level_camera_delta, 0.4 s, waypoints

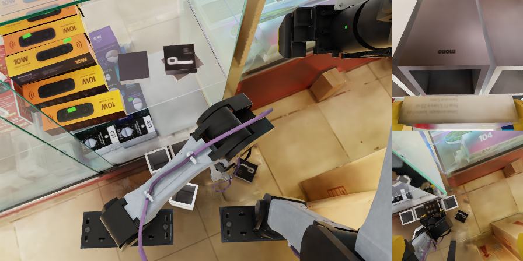R 206 357 281, -2 86 51, 100 -1 5, 93. L 62 920 253, -17 88 45, -94 -1 -35, 86. Camera 1156, 2 94 33, 100 -2 0

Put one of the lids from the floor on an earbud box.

R500500500 L500500503502499500477
